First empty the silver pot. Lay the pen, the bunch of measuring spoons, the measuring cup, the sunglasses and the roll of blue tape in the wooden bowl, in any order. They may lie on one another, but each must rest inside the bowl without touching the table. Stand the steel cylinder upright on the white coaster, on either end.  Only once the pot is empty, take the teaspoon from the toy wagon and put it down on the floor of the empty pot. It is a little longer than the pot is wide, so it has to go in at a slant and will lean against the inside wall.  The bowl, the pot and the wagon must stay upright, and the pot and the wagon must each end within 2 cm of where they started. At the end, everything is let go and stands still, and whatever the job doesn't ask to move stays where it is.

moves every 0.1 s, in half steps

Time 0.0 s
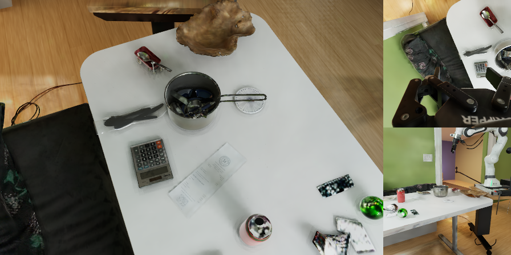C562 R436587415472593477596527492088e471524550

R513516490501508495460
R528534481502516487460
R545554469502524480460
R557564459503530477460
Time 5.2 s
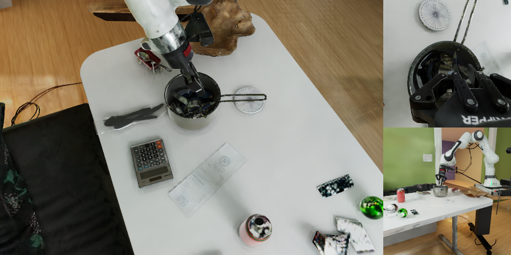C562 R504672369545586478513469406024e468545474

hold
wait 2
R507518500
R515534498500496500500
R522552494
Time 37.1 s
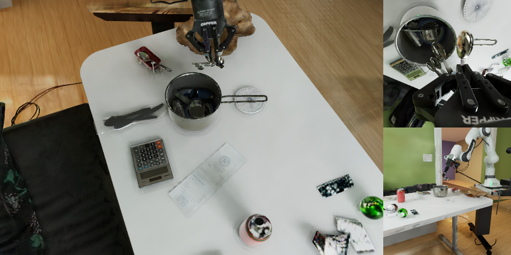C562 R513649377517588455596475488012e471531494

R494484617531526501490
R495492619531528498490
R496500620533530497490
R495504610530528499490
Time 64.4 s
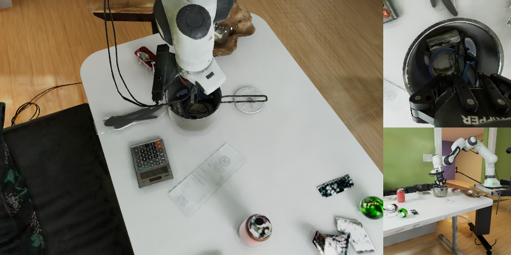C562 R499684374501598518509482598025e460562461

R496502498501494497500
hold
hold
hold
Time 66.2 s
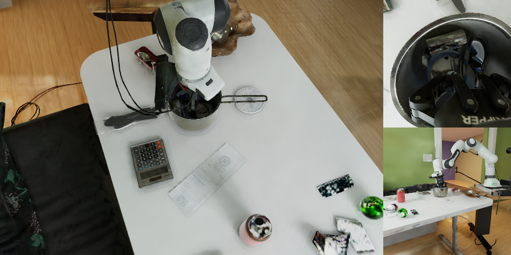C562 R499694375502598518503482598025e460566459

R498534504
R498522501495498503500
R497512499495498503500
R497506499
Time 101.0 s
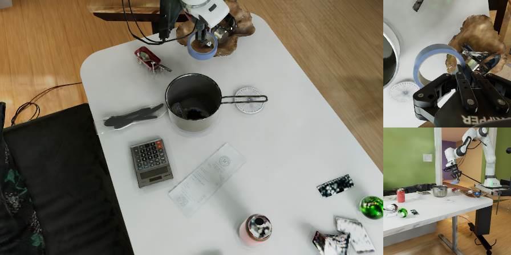C562 R506664420512594533507466594011e461533491

R482504601493528516490
R485510609493530516490
R480508593493524516490
R478508594491526517490
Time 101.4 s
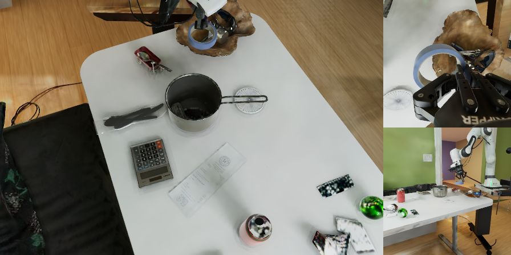C562 R508666433514594531519467592011e467528500

R478508596491528517490
R479512603491530517490
R476510586490524518490
R475518584490524518490
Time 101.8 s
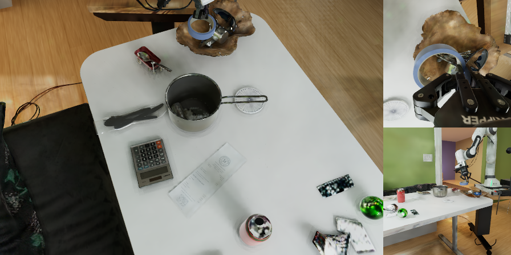C562 R509668445516594529531468589011e475525511

R478526585490524518490
R481534590491526517490
R480550577493520516490
R478558557492512514490
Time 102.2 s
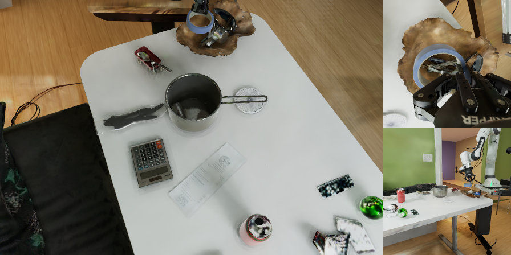C562 R509674456514596525541471586011e479524517

R481558539494508513490
R487552529497506506490
R494548522
R495542515
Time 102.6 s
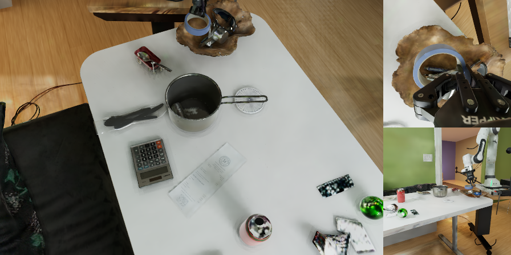C562 R508680460512597523544474586011e478524513

R495538512
R494534510
R492526510
R491524508
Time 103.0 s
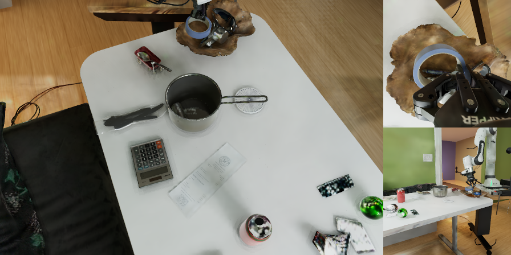C562 R509684460513596523544473586011e474526507

R488522507
R487524505
R488522507
R490518506
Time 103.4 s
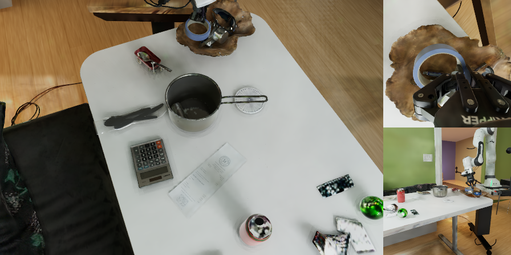C562 R508687460513596523544473586011e472527503

R492512507
R492508507499500505517
R491504505499500505517
R491502505499500505517
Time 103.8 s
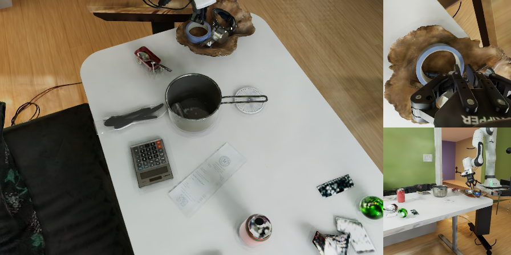C562 R508688461513596524544473586025e471527501

R493502504498500504507
R494502506
R494502506
R495500503
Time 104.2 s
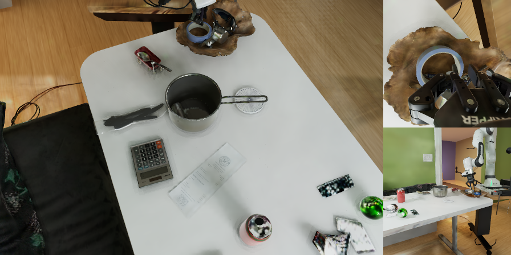C562 R508688461512597523545474586028e471527501

R496498500
R496498498
R496496498
R496496498
R497496499
hold
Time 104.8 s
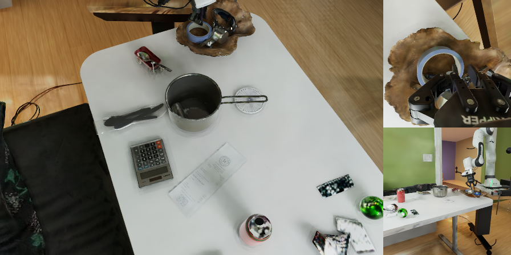C562 R507688461511597523545475586028e471527502

hold
hold
hold
hold
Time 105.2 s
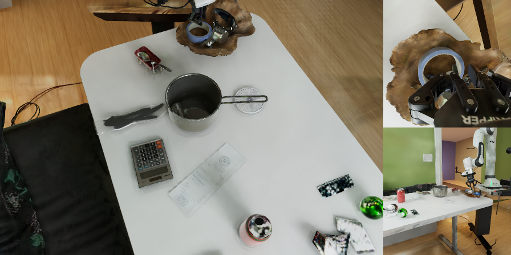C562 R507688461511597522545475586028e472527503

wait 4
R502476499
R498452497
R494418485501500502500
R487392473499500505500
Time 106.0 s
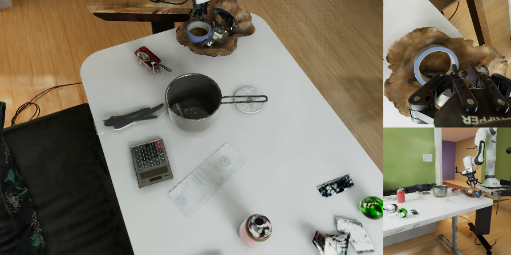C562 R508683462513596524547473584028e476525510

R481384432494506510514
R478386399491514517514
R477418386491516517511
R475452387495520515500
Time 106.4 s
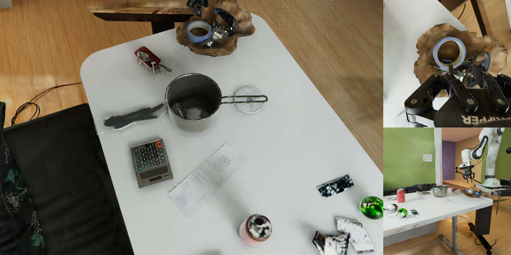C562 R506668449506598518553482583042e484524524

R476480391499520510500
R485498419502516503500
R493506416503518501500
R496510410503518501500
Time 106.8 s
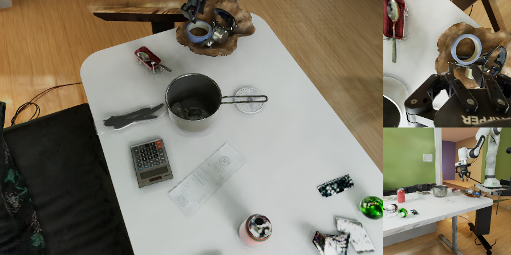C562 R501665438500599515560488579042e480524517

R496510394501520502500
R500510409502516499500
R497512404493518500500
R491514401485520502500
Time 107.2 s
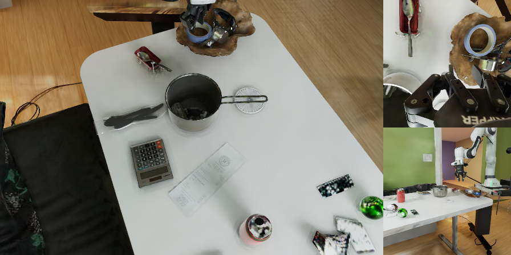C562 R500665426497599512565493575042e471525507

R486512397479520503500
R487514391474520506500
R486516390471520506500
R487518391471520506500
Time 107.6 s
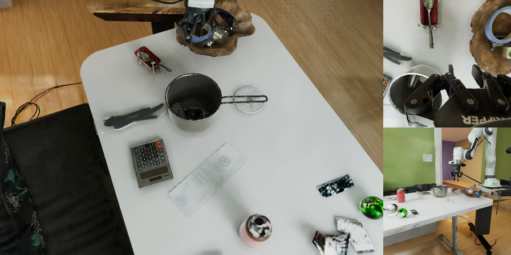C562 R498664412491600498571508570042e468527501

R486520390471520506500
R483522387472520507500
R483524392472520507500
R482526390472520507500
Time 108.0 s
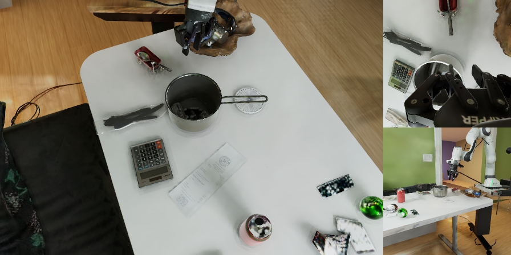C562 R496663398484597483576523561042e466530495

R481530388471520506500
R478532392474518506500
R477534390472520507500
R475538390472520507500
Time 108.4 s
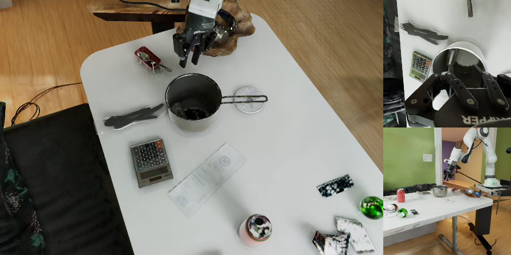C562 R494662384476592470579536550042e466533489

R475540394473518509500
R473558398473518509500
R469572404474520511500
R469576423481516511500
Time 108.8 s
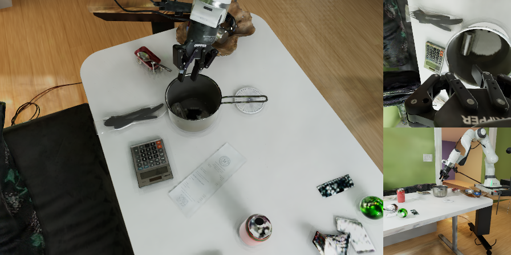C562 R493663371470585458580546537042e468538482

R472588444491512508500
R474592460498508504500
R473592470500506504500
R470588476502504503500
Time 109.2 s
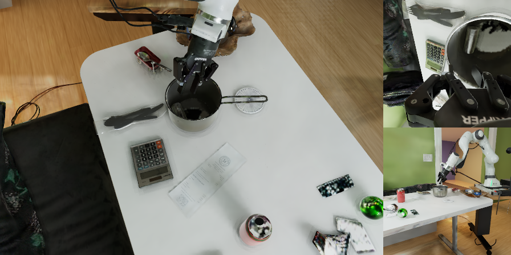C562 R493670366468584456581548533042e469544475

R473582481
R473574486
R474568487
R476566491
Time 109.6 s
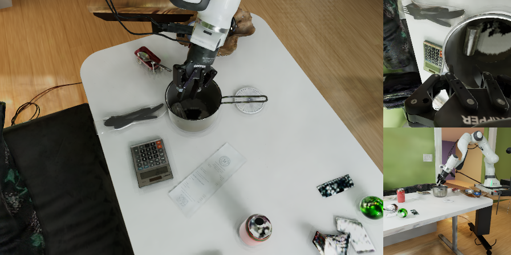C562 R492674364468584456581548532042e468547472

R474564492
R475566494
R475564496
R475558496
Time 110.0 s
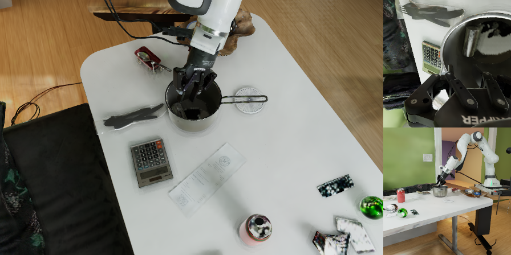C562 R492676364468584456581548532042e469548471

R475554496
R475550496
R475548496
R476548498
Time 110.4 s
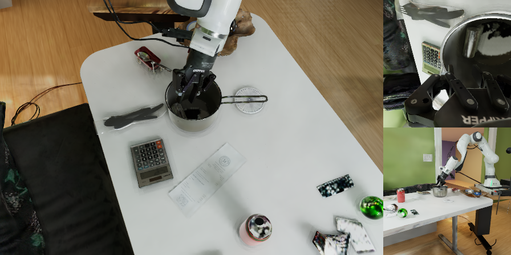C562 R491678364467583456581549532042e469549470

R480544498
R489532497
R498514497
hold
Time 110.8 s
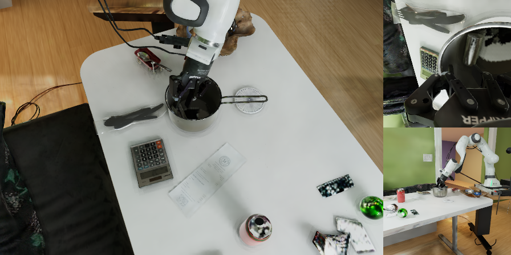C562 R489684364466584457581549532042e468552467

R503492498
R501490502
R500492504
R499494505
R499494505
R499494505
R499494505
R499496505
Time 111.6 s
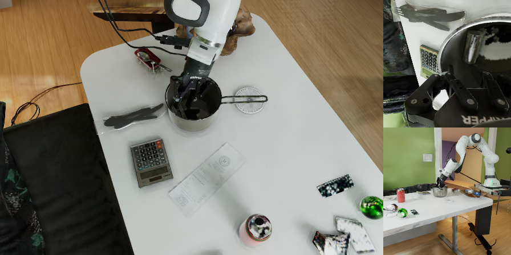C562 R489683363466584457581549532042e468553467

R497496506
R498498508
R498500508
R499500505
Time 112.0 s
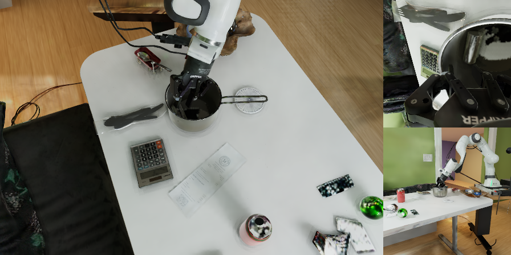C562 R489683363466584457581550532042e468552468

hold
hold
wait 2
R499520503
R499540505501498497500
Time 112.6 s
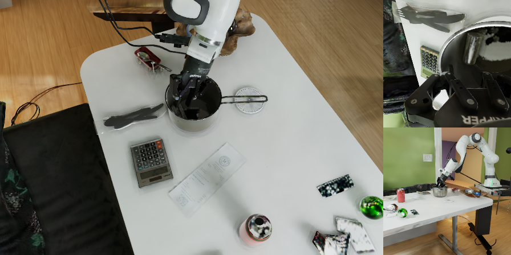C562 R489683364466584457581549532042e468552468

R500558507
R501570506
R504562500
R509560495
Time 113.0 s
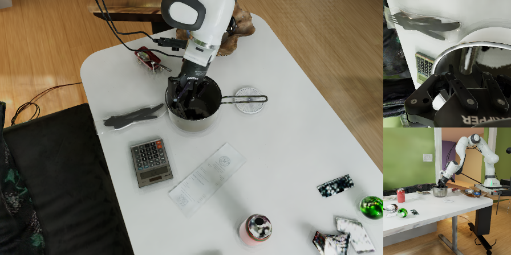C562 R488690367467584457581548533042e468554466

R510552489
R509544483
R508542479
R506538475
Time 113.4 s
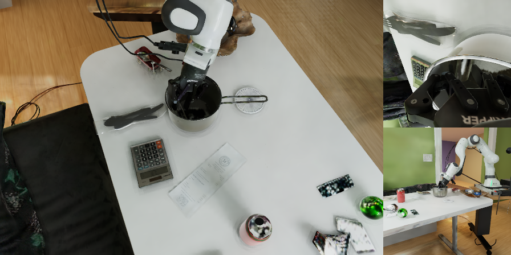C562 R487694368467585458581548533042e468556464

R506538475
R508532474
R509532476
R509534476
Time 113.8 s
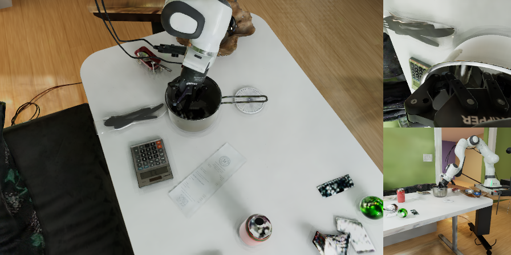C562 R487697368467585458581548533042e468558463

R507532477
R507528477
R508524479
R508520479
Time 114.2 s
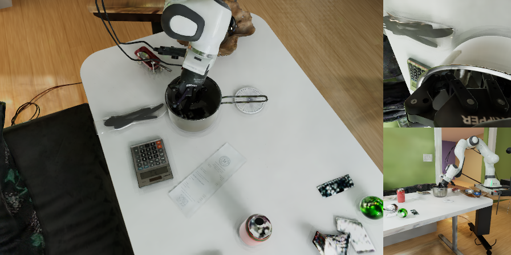C562 R487698367467585458581548533042e468560462

R508518479
R508518479
R508518482
R505514488500500500460
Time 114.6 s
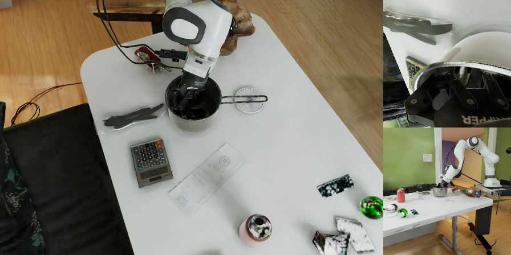C562 R488700365468584457581548533041e469561461

R503508494500500500460
R499504498500500500462
R499502503502500499468
R500502504502500499468
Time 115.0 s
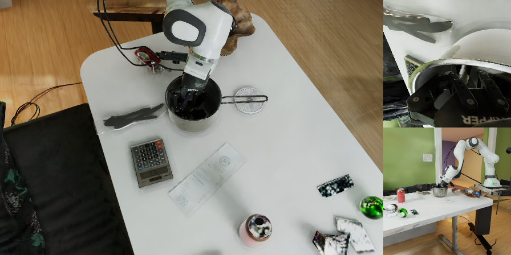C562 R488700364468584457581548533032e469562461

R500502504502500499468
R500502504
R500502504
R500502504
R500502504
R500502504
R500502504
R500502504
R500502504
R500502504
R500502504
R500502504
R500502504
R501492513
R500480523
R502470524
R504458526
R504430523
R506404518
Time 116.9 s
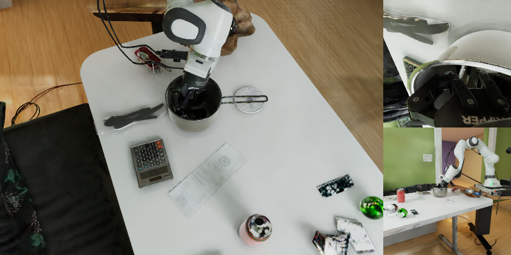C562 R489699366469585458582546533032e469560462

R505370509
R503346505499498505490
R503338505498498508490
R502340511499498510490
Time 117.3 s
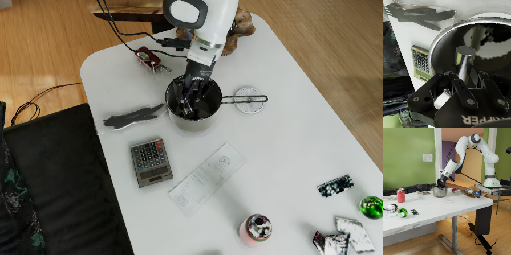C562 R493684363472586457583544533032e468553467

R497368518500500512490
R493396523500500512490
R485430525502500511490
R482452525502500511490
